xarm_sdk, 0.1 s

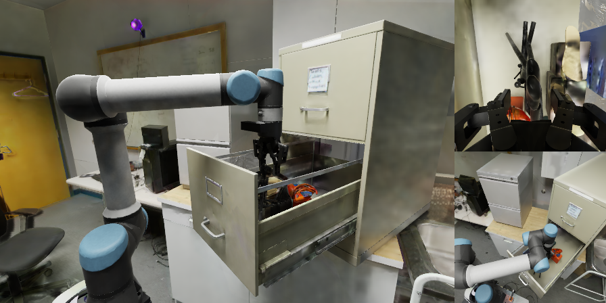R 393 -310 357, 0 1 -100, 41 91 1, 53. Camera -249 -574 580, 81 54 -23, 54 -84 -4
arm.set_servo_cartesian([392.8, -309.8, 357.2, 179.4, 0.0, 155.6])
arm.set_gripper_position(532)

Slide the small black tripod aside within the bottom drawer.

arm.set_servo_cartesian([391.7, -309.3, 357.5, 179.5, 0.1, 155.5])
arm.set_gripper_position(119)
